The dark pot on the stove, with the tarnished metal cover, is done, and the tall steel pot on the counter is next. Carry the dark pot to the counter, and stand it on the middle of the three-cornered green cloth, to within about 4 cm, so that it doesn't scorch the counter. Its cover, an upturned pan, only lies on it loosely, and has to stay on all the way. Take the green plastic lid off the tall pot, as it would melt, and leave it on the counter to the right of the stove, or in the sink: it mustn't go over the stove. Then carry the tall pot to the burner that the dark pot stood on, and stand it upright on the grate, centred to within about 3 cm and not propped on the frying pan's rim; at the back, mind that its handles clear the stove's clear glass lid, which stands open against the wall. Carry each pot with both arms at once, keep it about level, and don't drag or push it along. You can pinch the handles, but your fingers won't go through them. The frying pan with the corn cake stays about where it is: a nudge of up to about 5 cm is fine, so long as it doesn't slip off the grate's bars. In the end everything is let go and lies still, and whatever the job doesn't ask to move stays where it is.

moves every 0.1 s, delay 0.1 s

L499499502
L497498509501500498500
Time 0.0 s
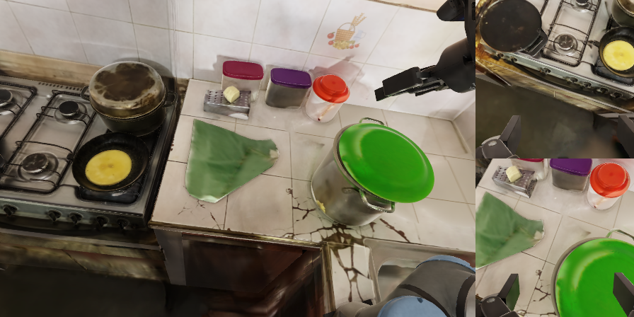C555 R587583353485587547596501529087 L375588290489588545596498527087

L493495519502501496500
L488493530504502494500
L484492541504502492500
L482494551505502490500
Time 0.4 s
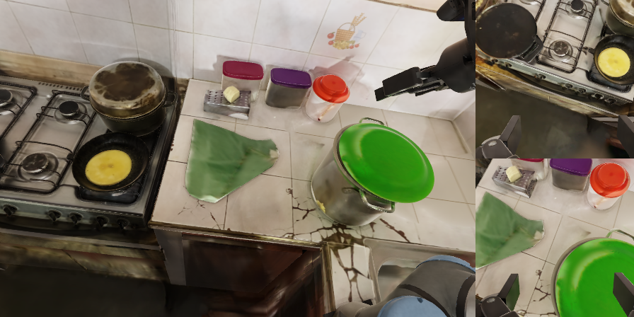C555 R587583353485587547596501529087 L372586297494588548596492526087

L480496561505503488500
L478500569506503486500
L477504577506504485500
L479511584506503483500
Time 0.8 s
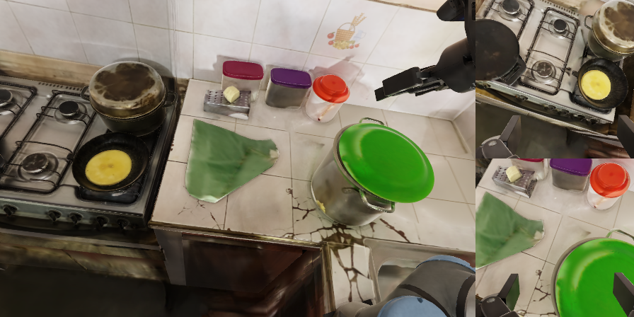C555 R587583353485587547596501529087 L364585319509584554595476522087

L481519590505504482500
L485528595505503481500
L489538598504504481500
L495548598503503480500
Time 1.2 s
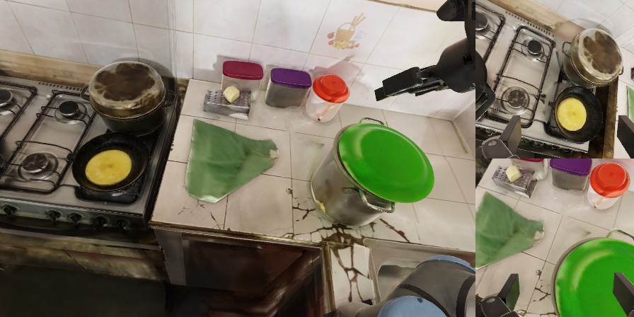C555 R587583353485587547596501529087 L357593351529576558588454515087

L500557596502504479500
L507565593501504479500
L514571587501504479500
L521576581500503480500
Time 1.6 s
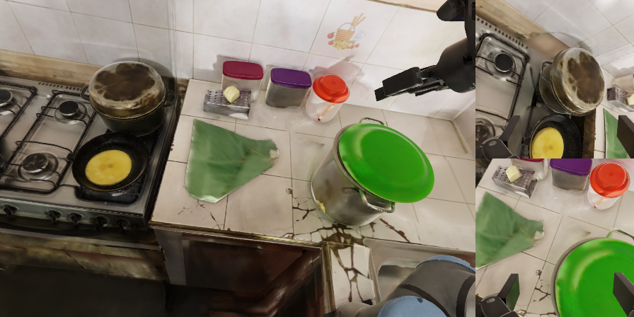C555 R587583353485587547596501529087 L357613385550564559574433510087

L526579573499503480500
L530580564498503482500
L532579554498503483500
L534575545498503485500
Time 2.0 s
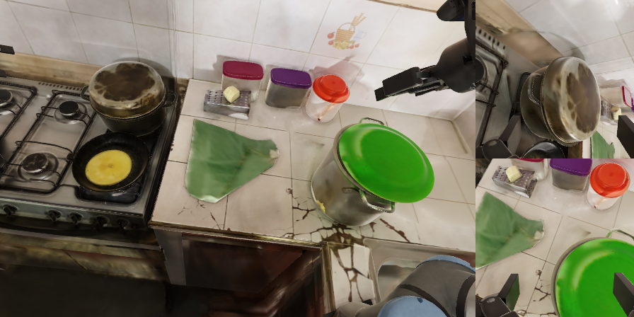C555 R587583353485587547596501529087 L364637409564552556558419508087

L533569536498503486500
L531560528498503488500
L526550520498502490500
L520537514498501493500
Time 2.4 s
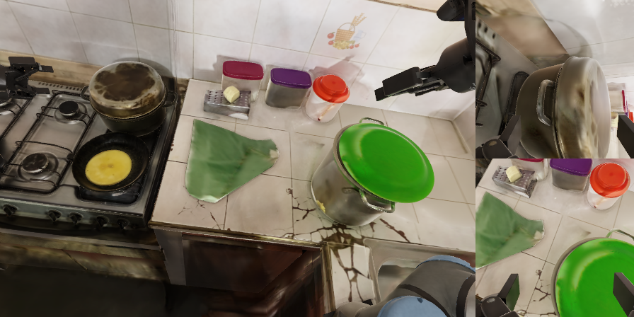C555 R587583353485587547596501529087 L377664424575540552542410509087

L512523508499501496500
L506511503
L502503501
hold
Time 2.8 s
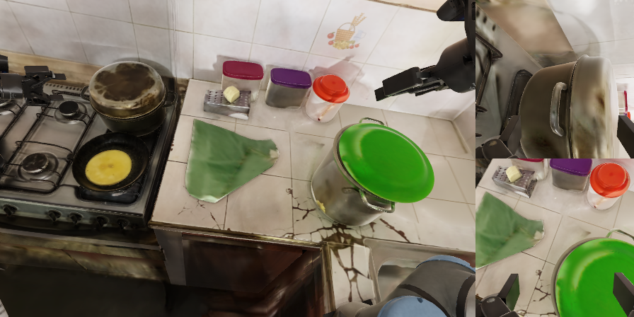C555 R587583353485587547596501529087 L381672426578537551538408509087

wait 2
R498500502
R492500509500501501500
R483500519501502503500
R474500530502503505500
R465502538502504507500
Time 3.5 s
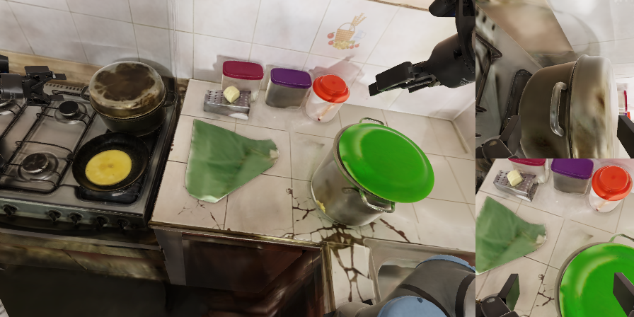C555 R583583357484587547596503527087 L381672426578537551538408509087

R456505546502505508500
R448508552502506510500
R442512557502506511500
R436517560502507512500
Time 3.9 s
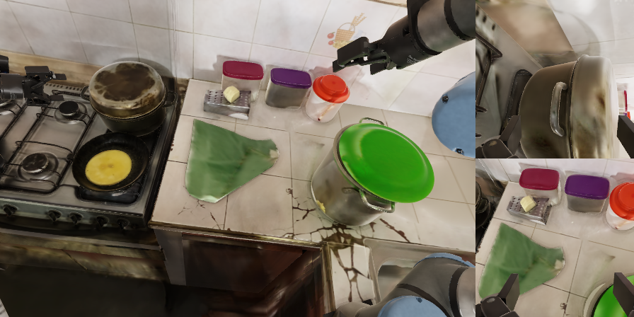C555 R567585373478583551597512521087 L381672426578537551538408509087

R431524562502507513500
R427530562502507514500
R425536560501507515500
R423543557501507516500
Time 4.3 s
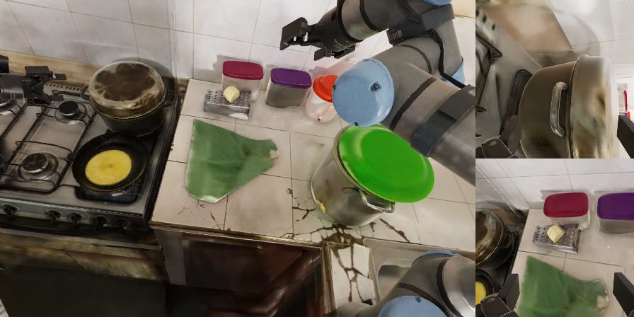C555 R542594395469578555595528513087 L381672426578537551538408509087

R423549553500507517500
R425556548500507517500
R428560542499506517500
R432564534499506516500
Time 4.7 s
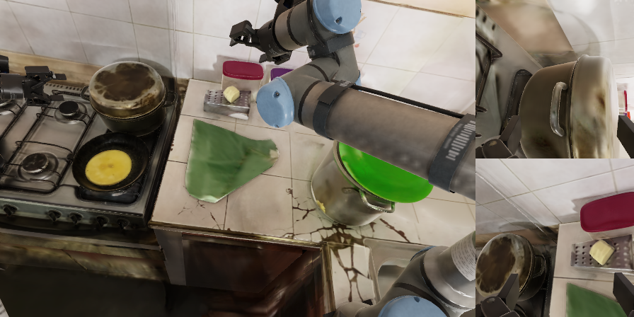C555 R515612414459570558588547505087 L381672426578537551538408509087

R436567528498505516500
R441569521498505516500
R448569515498504515500
R454567508498504514500
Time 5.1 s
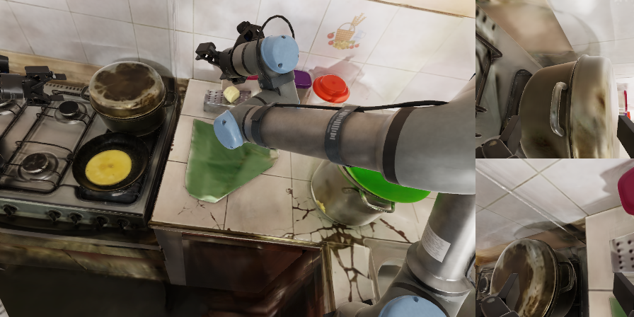C555 R493636423449562560577564498087 L381672426578537551538408509087

R461563504497503513500
R467559500497503513500
R474552497498502511500
R478546495498502509500
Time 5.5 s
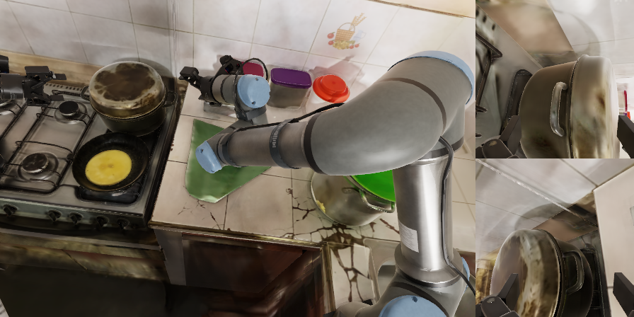C555 R479658425442555560565576493087 L381672426578537551538408509087

R484537495498501507500
R488528496498501506500
R493517497499500504500
R496508498
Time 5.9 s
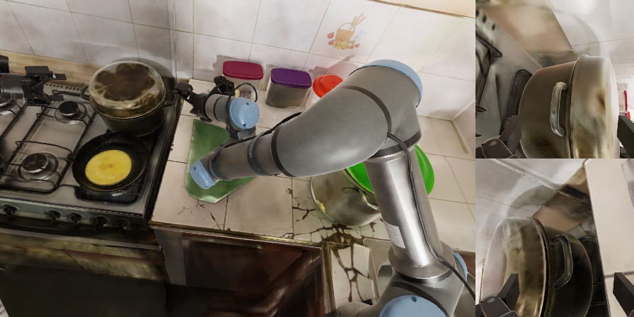C555 R474670423439551560558581490087 L381672426578537551538408509087

R499502499
hold
hold
hold
R497503503500500500460 L504503502500499500460
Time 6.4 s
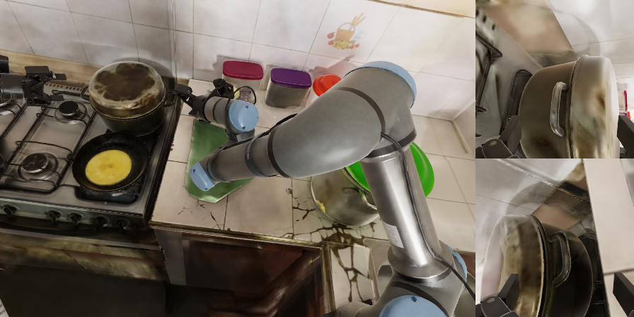C555 R473671423438550560557582490087 L381672426578537551538408509087

R494506506500499500460 L508506504500499500460
R492507509500499500460 L511508505500499500460
R493507509500499499466 L510507505500499500462
R494506508500500499482 L508506504500499500477
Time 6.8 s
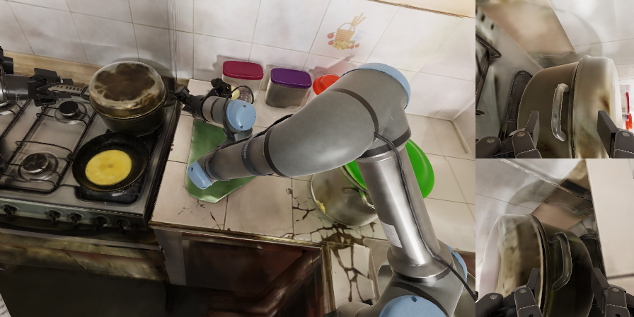C555 R471673425437550560557582491048 L384674428577537552538408509052

R495506507500500500489 L508506504499499500487
R496505505 L506505502
R496504505 L506504503
R496503505 L504503502
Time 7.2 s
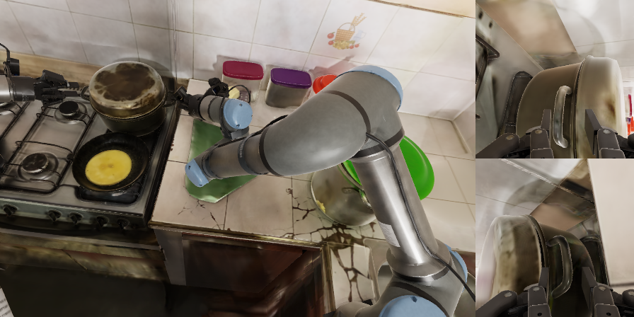C555 R469674427437550559557582491034 L386675429577537552538408510034

R496504505 L505504503
R497504504500499500500 L504504502
R497504504 L504504503
R498503504 L504503502
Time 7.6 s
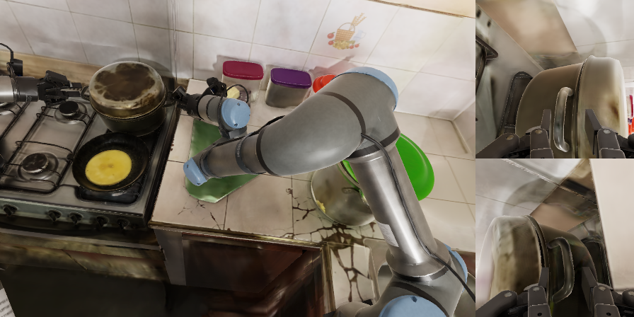C555 R468675428437550559557582491034 L388677430577537552538408510034

R498503504 L503503502
R498503503 L503502501
R498503503 L502503501
R498503503 L502502501
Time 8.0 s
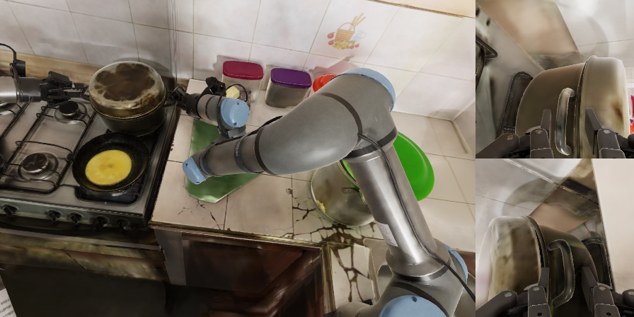C555 R467676429437550559557582492034 L389677431577537552538408510034

R498502502 L502502501
R499502502 L502502502
R499502502 L502502502
R498503503 L502502501
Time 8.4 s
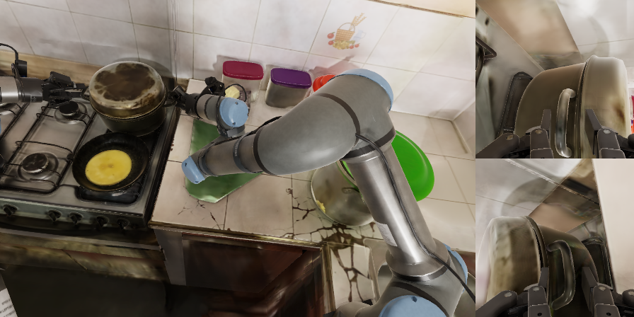C555 R467677430437550559557582492034 L390678431577537552538408510034

R499503503 L502501501500499500500
R499502502 L502502501
R499502502 L502502501
R498502502 L502503500
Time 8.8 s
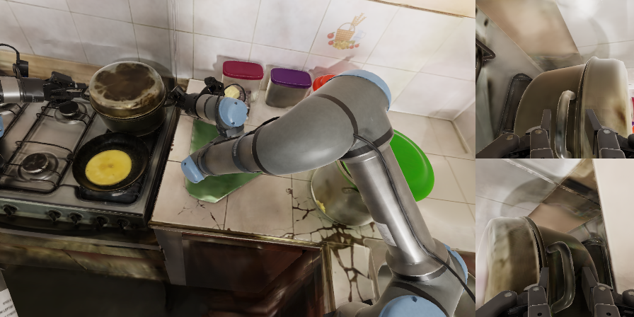C555 R466677430437550559557582492034 L390678432576537553537408510034

R498503502 L502502501
R499502502 L502502501
R499501501 L501502501
R500501501 L500501500
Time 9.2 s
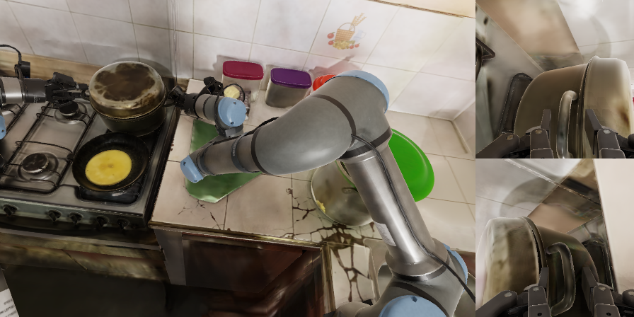C555 R465678431437550559557582492034 L391679432576537553537408510034

hold
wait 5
R500500500500499499466 L500499500500500500488
R500500500500499499466 L500499500500500500488
R500499500500499500468 L500499500500500500488
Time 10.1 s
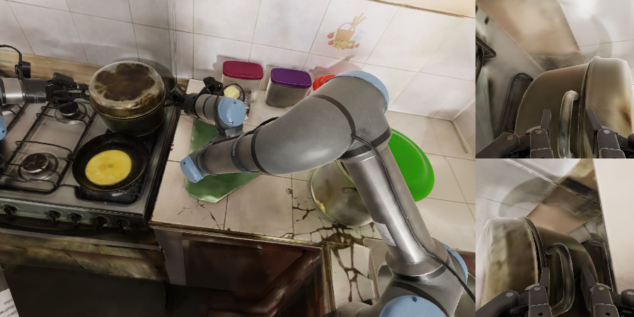C555 R465678431437551559558581492026 L391679432576537553537408510029

R500500500500500500481
R500500500500500500481
R500500500500500500481
hold
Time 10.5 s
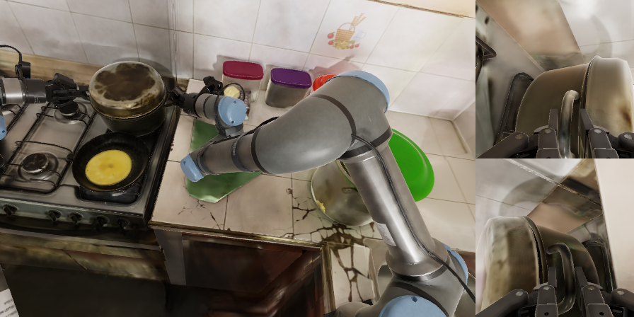C555 R465678431436551558558581492019 L391679432576537553537408511022

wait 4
R500495500 L500494500
R500490500 L500488500
R500486500 L500483500
R500483500 L500480501
R500484500 L500480501
R500484500 L500480501
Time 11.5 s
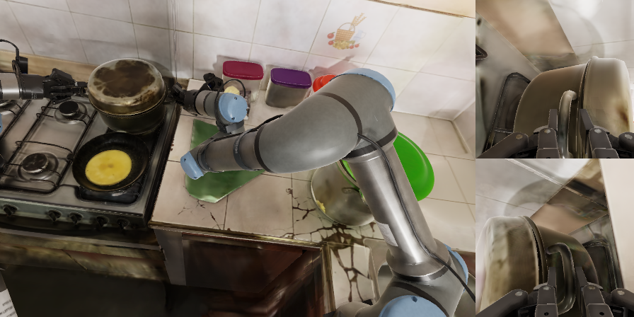C555 R465675431436551558558581492019 L391675432576537553537408511022

R500484501 L500480500
R500487501 L500484500
R500491501 L500490500
R499495500 L500495501
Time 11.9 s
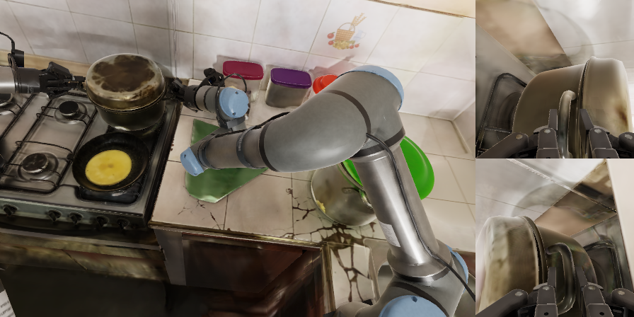C555 R465670431436551558558581492020 L391669432576537553537408511022

R499496500 L500497501
R500496500 L500497501
R499496500 L500497501
R499496500 L500497501
R499497500 L500497501
R499498500 L500498500
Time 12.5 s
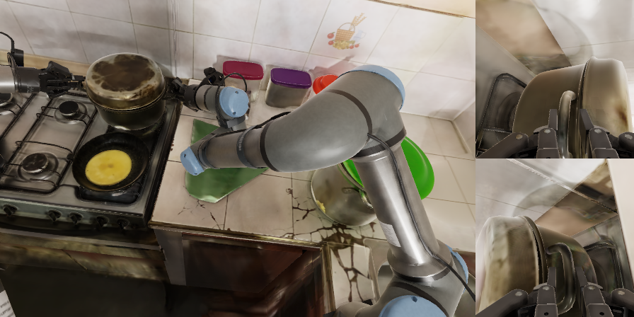C555 R466669431437551558558581492020 L391669432576537553537408511022

hold
hold
hold
hold
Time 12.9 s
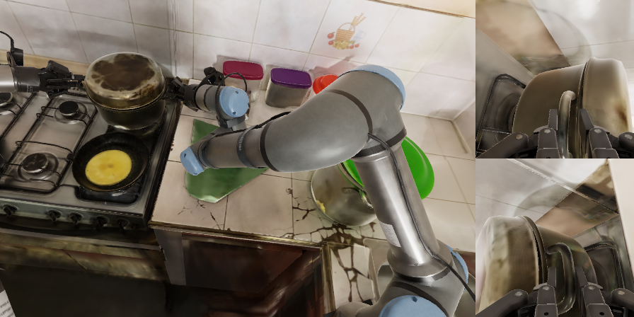C555 R466669431436551558558581492020 L391668432576537553537408510022

R502495499 L503496497500499500500
R504491499500498500490 L505491494500498500500
R507488498 L507488491500497500500
R507488498500496500490 L508489491500497500500
R508489498500497500490 L508489491500497500500
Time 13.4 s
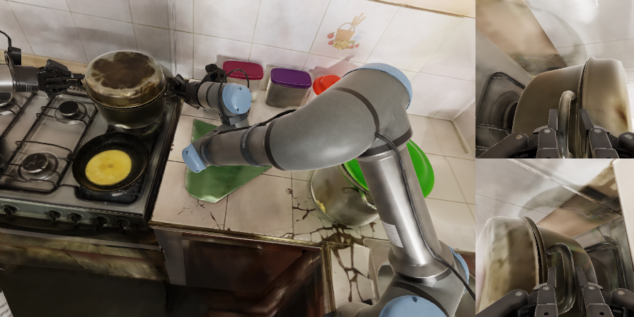C555 R467666431435550557558582493020 L392665430575537555537408511022

R507488499500497500490 L509489491499497500500
R507489498500497500490 L508488491499497500500
R507489498 L508489491
R508491498500497500490 L509491490500497500500
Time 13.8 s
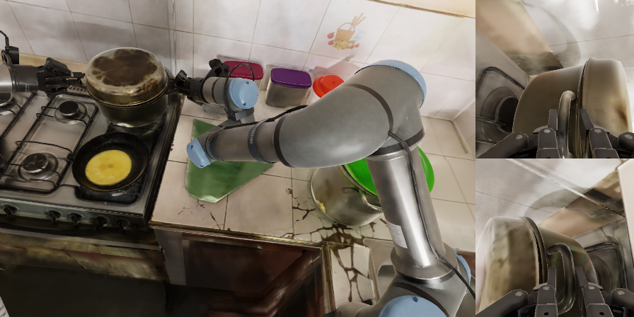C555 R469661430433550555558582496019 L395660427573537558537408513022

R508493497500497499490 L510493489500497500500
R509494497500496499490 L511494488500496500500
R509494497500496499490 L511493488500497500500
R509495497499496500490 L511493488500497500500
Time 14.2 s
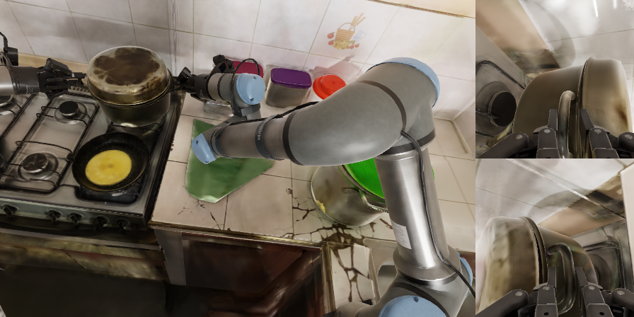C555 R472658430431550552558581498019 L398658423570537561536408514022

R509495497499496500490 L511493488500497500500
R509495497499496500490 L511494488500496500500
R509494497500496500490 L510494488499496500500
R509495496500496500490 L511495489499496500500
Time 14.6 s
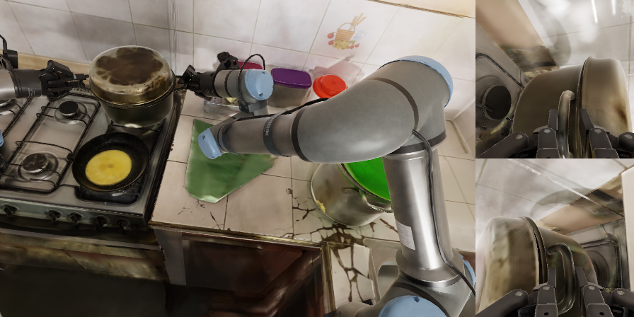C555 R474656429429551549558582500019 L401655418568536564535408515022

R509496496500496500490 L511495489499497500500
R509497497500496500490 L511496488500496500500
R508497497500496500490 L511496487500496500500
R509497497500496499490 L511496488500496500500
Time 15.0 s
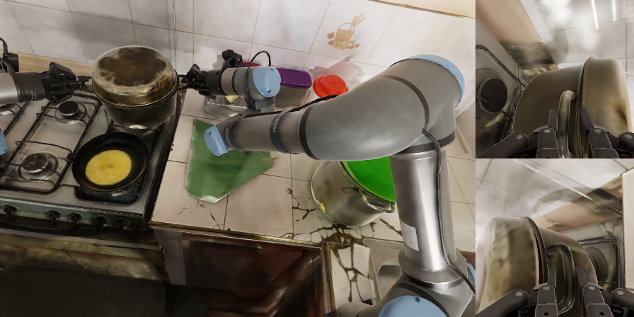C555 R477654428426550545558582503019 L404653414565537567534408517022

R509497497500497499490 L512496488500497500500
R509497497500496500490 L512496488500497500500
R509498496499496500490 L512496487500496500500
R507498497 L508498492
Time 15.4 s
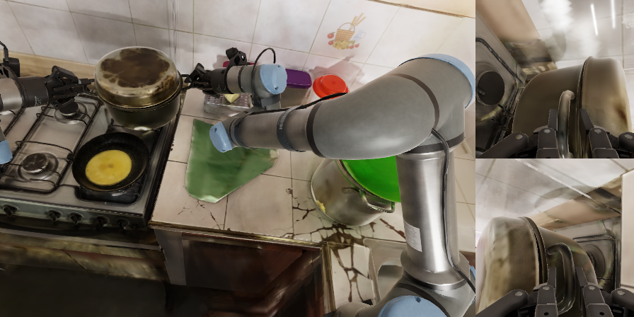C555 R480652427424550542558582506019 L408651410562536570534408518022

R506498497500498500490 L508499493500498500500
R506499497500497500490 L509499492500498500500
R508498497500496500490 L512498488499496500500
R509497497500496500490 L512497488499496500500
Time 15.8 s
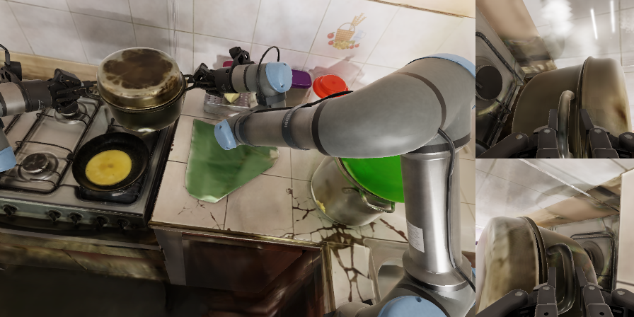C555 R482651426423550539557582508019 L411650406559536572533408519022

R508497497500496500490 L512497488500496500500
R509497496500496500490 L512497488500497500500
R509497496500496500490 L512497488500496500500
R509497497500496500490 L512497488499496500500
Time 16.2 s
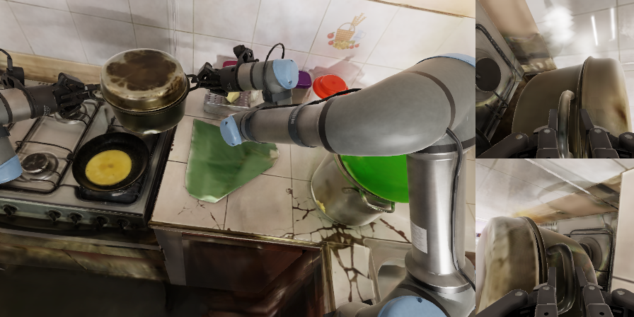C555 R485650425421550536557581510019 L414649403556536575532408521022

R506499498 L508499492
R505499498 L508499492500498500500
R506498498500498500490 L508498492500498501500
R508498497500496500490 L512497488500496500500
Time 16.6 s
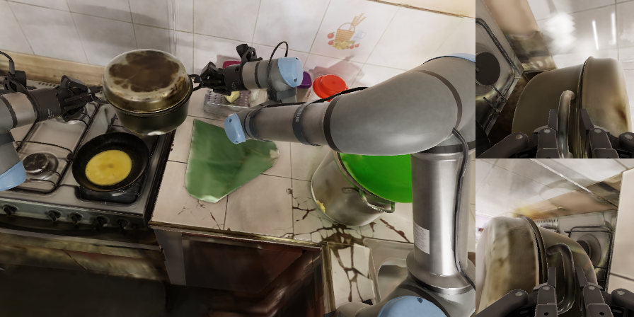C555 R487649424420550533557582512019 L418648399553537577531408523022

R509498496500495500490 L512497489500496500500
R508497496500496500490 L512498489500496500500
R508497496500496500490 L512498489500497500500
R508498497499496500490 L512498488499496500500
